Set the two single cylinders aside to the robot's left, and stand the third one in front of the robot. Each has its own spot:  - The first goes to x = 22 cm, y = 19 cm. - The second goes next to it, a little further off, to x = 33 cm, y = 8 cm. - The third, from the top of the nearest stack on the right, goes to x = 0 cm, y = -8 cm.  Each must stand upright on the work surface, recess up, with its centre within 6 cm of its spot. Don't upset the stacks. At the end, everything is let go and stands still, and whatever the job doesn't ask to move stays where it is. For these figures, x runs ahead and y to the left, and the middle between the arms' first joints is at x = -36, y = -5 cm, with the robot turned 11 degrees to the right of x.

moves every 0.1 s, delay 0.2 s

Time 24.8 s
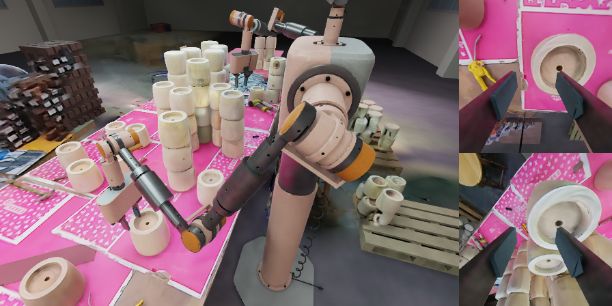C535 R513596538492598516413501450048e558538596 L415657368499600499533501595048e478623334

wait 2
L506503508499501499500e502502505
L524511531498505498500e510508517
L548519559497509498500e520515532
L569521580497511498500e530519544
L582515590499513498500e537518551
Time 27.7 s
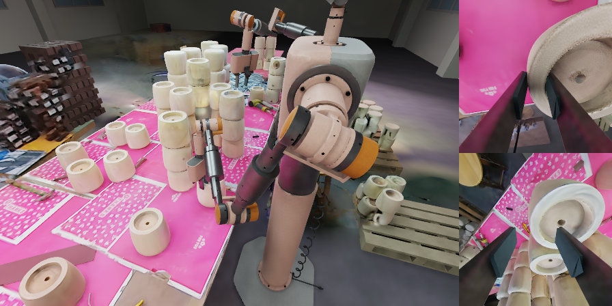C535 R514596538492598516413501451048e558538597 L469673428500600500556500583022e495632358

L500500500500500500478
L500493500
L500485500
L491477490
L483472482e475489486
L476472474e470487478
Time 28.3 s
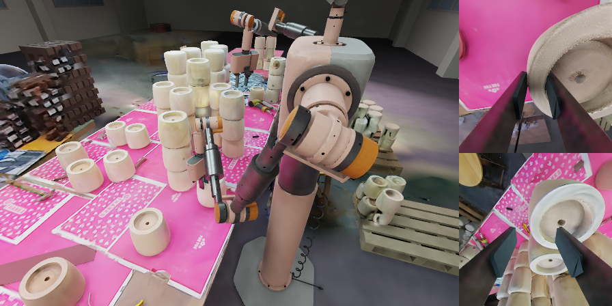C535 R514596538492598516413501451048e558538597 L470669426501600498556501583022e494631358

L472472470
L473474470
L474474471
L484484483e485491486
L494494496e492495492
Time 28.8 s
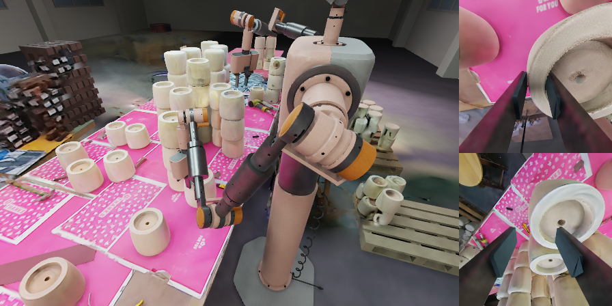C535 R514596538492598516413501451048e558538597 L458656412501600498556501583022e483626350

hold
hold
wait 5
L493502501500498500490e498498499
L475505502500491500490e491492500
L455507502499483500490e484485501
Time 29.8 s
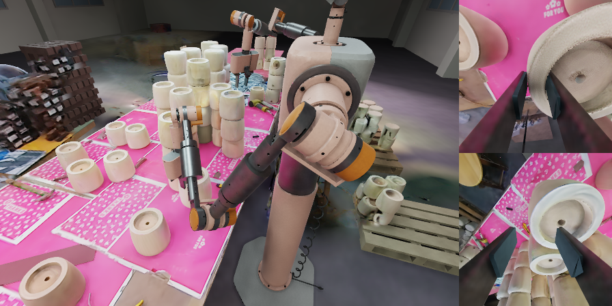C535 R514596538492598516413501451048e558538597 L454653410501600499555501583022e478623347

L441508499499478501490e480480502
L439507496500478501490e480479502
L448505494500481500490e483481502
L466503495500487500490e489487502
L486501497500495500490e496495501
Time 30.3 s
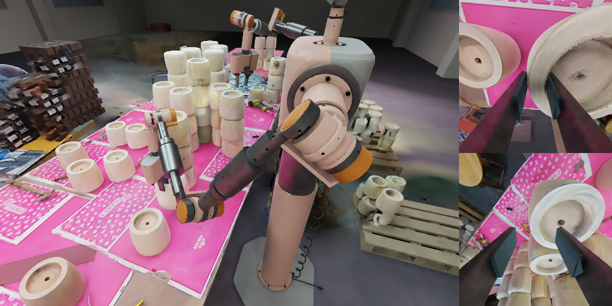C535 R514596538492598516413501451048e558538597 L430657409500600498526502597022e472616348

L498500499
hold
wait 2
L495501500500498500490e499498501
L484505501500492500490e495493503
L471509501500485500490e491487506
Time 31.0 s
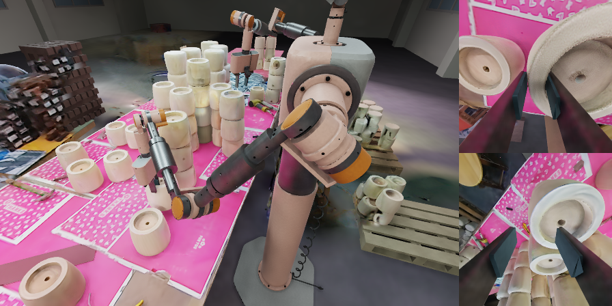C535 R514596538492598516413501451048e558538597 L424658408500600498518502598022e469613349

L461511498500480500490e488483509
L457513495500478500490e487480510
L458514492500478500490e487479510
L464512491500479500490e489479509
L472509491500483500490e491483507
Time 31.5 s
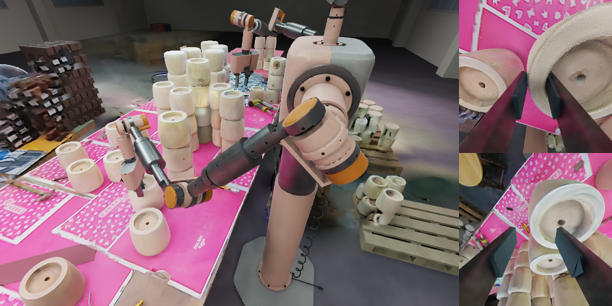C535 R514596538492598516413501451048e558538597 L407664407501600499486501599022e464606352

L483506494500491500490e494489505
L493502497500497500490e498495502
hold
hold
hold
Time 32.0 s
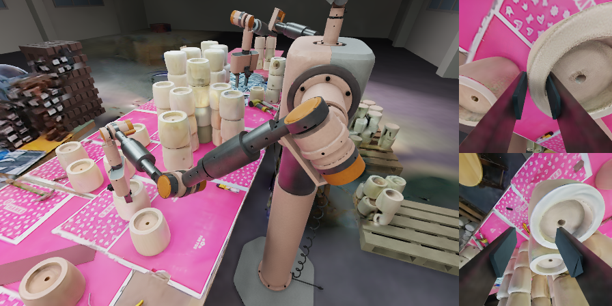C535 R514596538492598516413501451048e558538597 L397667404501600499466501594022e461600355

hold
L500504500
L500509500
L500511500
L501512500
L501509500
L500505500e497497498
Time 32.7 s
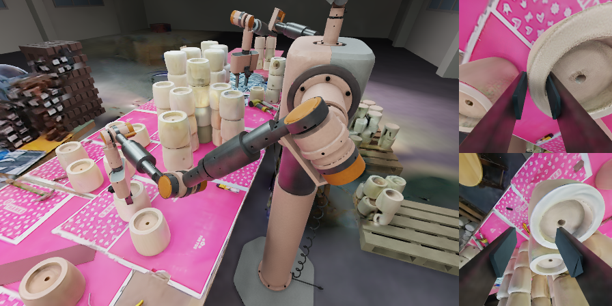C535 R514596538492598516413501451048e558538597 L396671404500600499465501594022e461600355

L500502500499500500517e496496497
L500501499499500500517
L499500499500500500509
L501501499
L501502499
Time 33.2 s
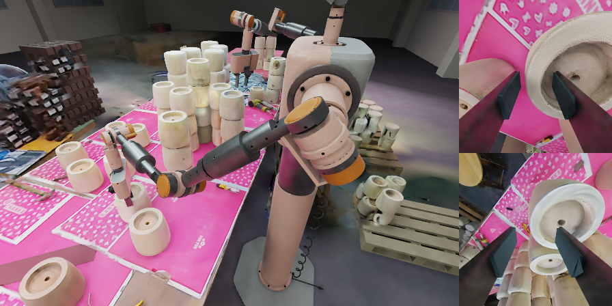C535 R514596538492598516413501451048e558538597 L396671405500600500466500594039e461600354

L501502499
L501491499499500500509
L501481499499500500509
L500464500500500500532
L499451501501500500530
L498468501501500501510
L499491500
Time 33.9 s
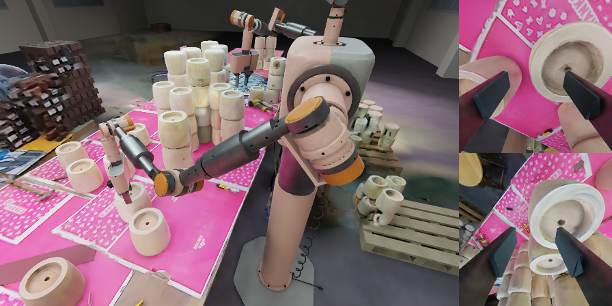C535 R514596538492598516413501451048e558538597 L397661405500600499466501594073e459598354

hold
hold
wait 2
R499506501
R499511502
R499514503
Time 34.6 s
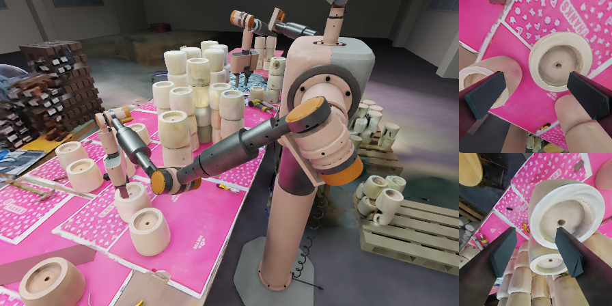C535 R513596538492598516413501451048e559538597 L396655405499600500466500594078e458596353

R499514503
R500512502
R500512502
R500514502e505499502
R500515502e505498502
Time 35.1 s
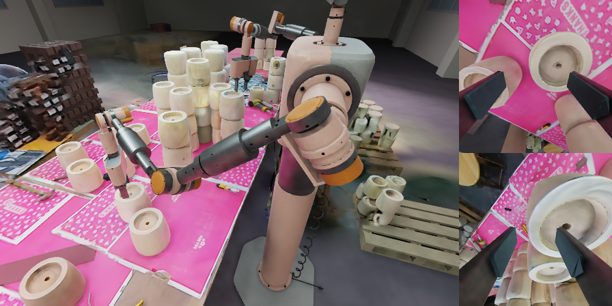C535 R513603539492598516413500451048e559541598 L396655405499600500466500594078e458596353

R500514503
R500508502500500500460
R500502501500500500460
R500500500500500500472
R500500500500501500478
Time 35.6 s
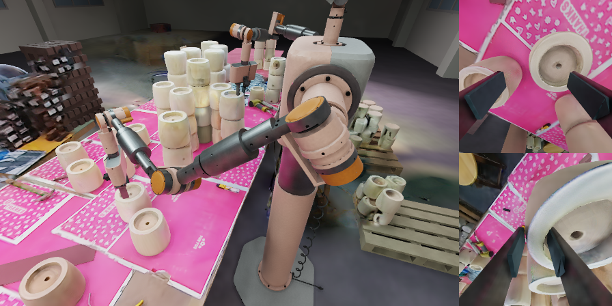C535 R513609540492598516413501451025e561542598 L396655405499600500466500594078e458596353

R500500500500501500478
R499500500500500501478
R500493500
R500485500
R497477487
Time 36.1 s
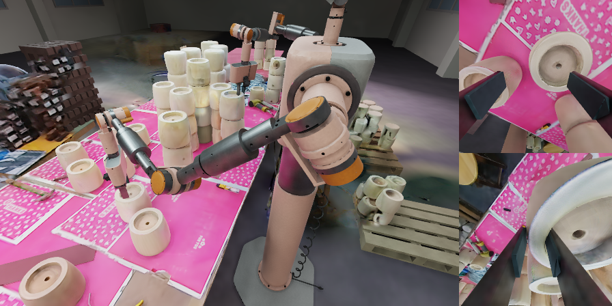C535 R513608540492598516413501451023e560541598 L396655405499600500466500594078e458596353

R494472473
R491471463
R492472460e466475472
R492473459e467474469
R491473460
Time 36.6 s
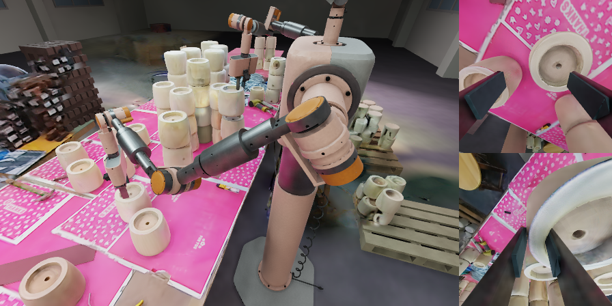C535 R512597529492598516413501451023e551535591 L396655405499600500466500594078e458596353

R494484476
R498495493
hold
hold
hold
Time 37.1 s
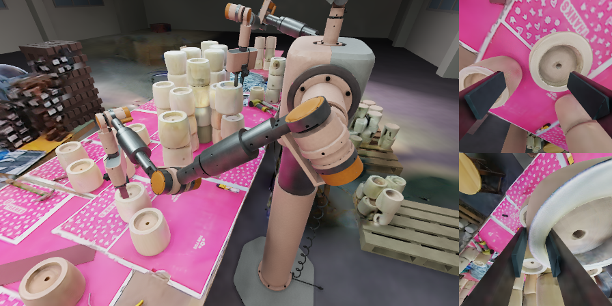C535 R509589516492598516413501450023e540528581 L396655405499600500466500594078e458596353

R496503495500499499490e496502497
R486517483499497498490e484507488
R475536467497493496490e471515476
R467555452497489495490e461524464
R464572441498487495490e454532451
R466585434499484496490e454538441
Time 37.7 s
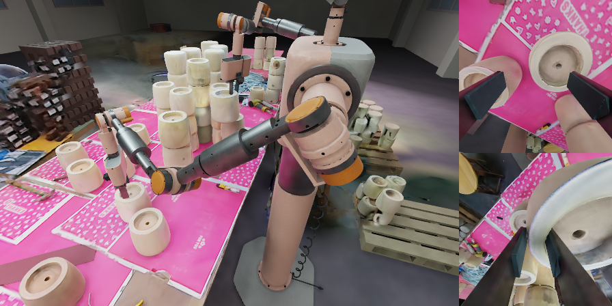C535 R501599507494599513417503444023e532532574 L396655405499600500466500594078e458596353

R472592430500482498490e459542433
R479593429501480500490e466544429
R485588430501478502490e475543428
R491576434501479504490e485538433
R495561442501481505490e492531442
